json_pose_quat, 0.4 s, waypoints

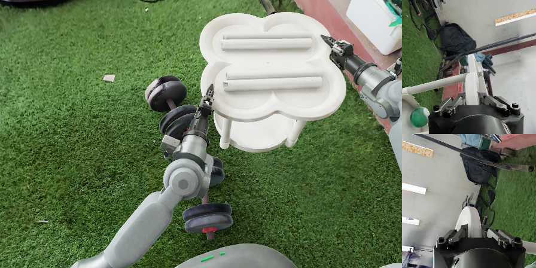R 701 -492 533, 96 19 -18, -12 -27 -95, 21. L 604 -91 536, 87 -47 -15, 3 -26 96, 21. Camera 131 61 1245, 43 -11 -90, -25 -97 0
{"right": {"position": [0.701, -0.492, 0.533], "rotation": [0.441, -0.650, 0.411, -0.463], "gripper": 0.021}, "left": {"position": [0.604, -0.091, 0.536], "rotation": [0.519, 0.690, 0.315, 0.395], "gripper": 0.021}}

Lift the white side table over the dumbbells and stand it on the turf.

{"right": {"position": [0.706, -0.330, 0.559], "rotation": [0.467, -0.670, 0.367, -0.444], "gripper": 0.000}, "left": {"position": [0.569, 0.059, 0.558], "rotation": [0.498, 0.668, 0.350, 0.428], "gripper": 0.000}}
